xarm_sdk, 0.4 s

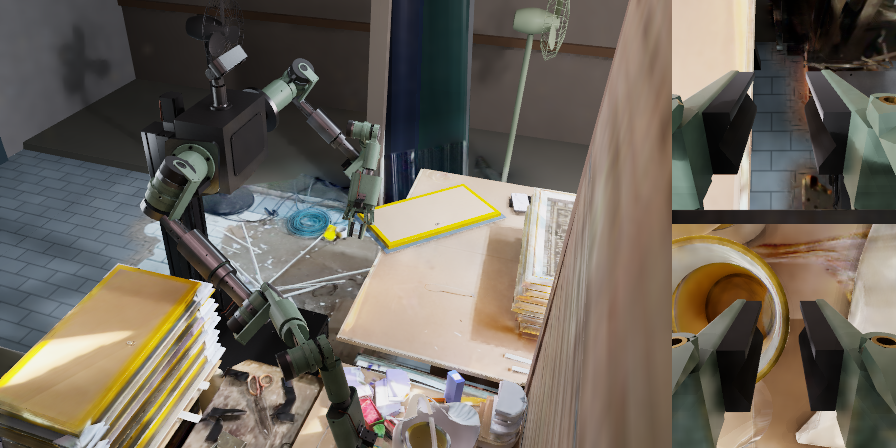R 657 -742 103, 28 -7 -96, 0 -100 7, 18. L 390 12 166, 0 -57 -82, -100 0 0, 25. Camera 863 -1476 1272, -28 78 -56, 94 34 0
right.set_servo_cartesian([657.4, -742.1, 102.8, 175.7, -16.1, 1.0])
right.set_gripper_position(207)
left.set_servo_cartesian([389.8, 12.0, 165.9, 180.0, -34.8, -90.0])
left.set_gripper_position(284)

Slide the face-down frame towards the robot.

right.set_servo_cartesian([622.5, -767.8, 186.5, 176.5, -16.6, -0.5])
right.set_gripper_position(246)
left.set_servo_cartesian([389.7, 12.0, 165.8, 179.9, -34.8, -89.9])
left.set_gripper_position(298)
